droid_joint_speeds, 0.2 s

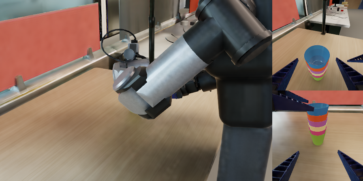R joints 38 -26 7 -124 -27 5 -98, 309 -271 108, 94 13 -33, 14 -99 0, 103. L joints -52 18 -55 -82 52 19 99, 427 -225 194, 36 -89 -29, -93 -37 0, 103. Camera -108 927 618, 39 -84 -37, -91 -42 0

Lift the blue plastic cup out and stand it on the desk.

[0.00, 0.00, 0.00, 0.00, 0.00, 0.00, 0.00, 0.00, -0.09, -0.10, -0.06, 0.21, 0.08, -0.08, 0.05, 0.00]
